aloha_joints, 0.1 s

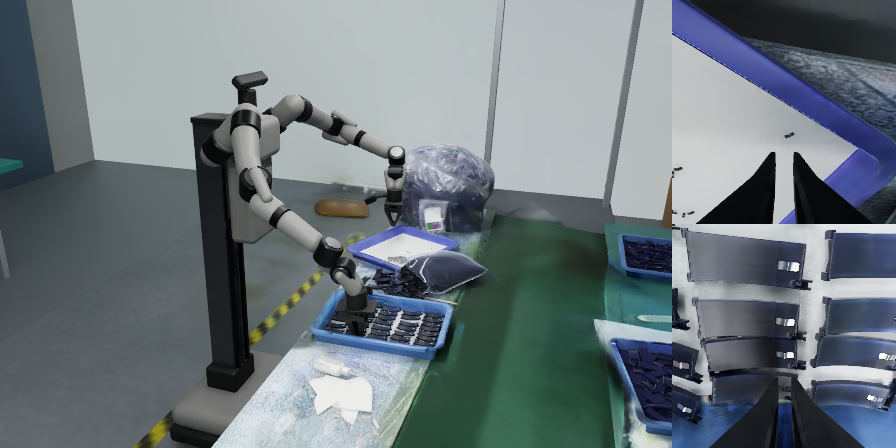R joints -41 42 -41 -49 -28 -15 -60, 502 -412 23, 8 3 -100, 99 8 8, 8. L joints -36 63 -41 -90 -59 -62 -49, 403 323 76, 0 1 -100, -17 99 0, 11. Camera 906 -1720 836, -32 88 -34, 94 34 0
[-0.631, 1.095, -0.710, -1.570, -1.038, -1.089, -0.852, 0.12, -0.718, 0.742, -0.707, -0.863, -0.489, -0.254, -1.039, 0.09]

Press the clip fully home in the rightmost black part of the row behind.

[-0.637, 1.084, -0.708, -1.557, -1.033, -1.099, -0.859, 0.13, -0.720, 0.742, -0.708, -0.864, -0.484, -0.243, -1.041, 0.07]
